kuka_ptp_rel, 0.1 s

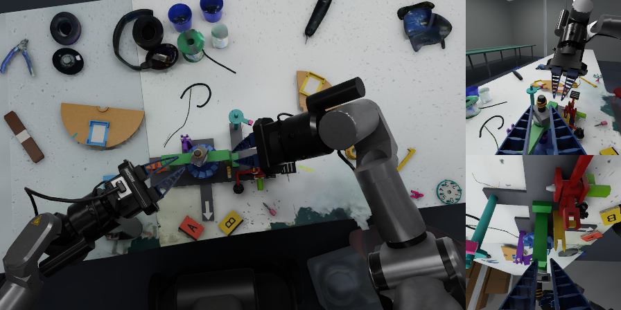R joints -27 -33 12 -88 -75 84 14, 362 -81 128, 0 69 -73, -100 -6 -6, 17. L joints -4 42 -32 -93 -28 -40 35, 346 51 181, 46 -89 -1, -89 -46 0, 23. Camera 241 -57 859, 17 -2 -99, -11 -99 0

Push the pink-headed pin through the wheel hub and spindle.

R: PTP_REL {A1 0.35, A2 -0.93, A3 1.69, A4 -2.37, A5 1.71, A6 0.50, A7 -3.98}
R: GRIP(15.8)
L: GRIP(22.5)
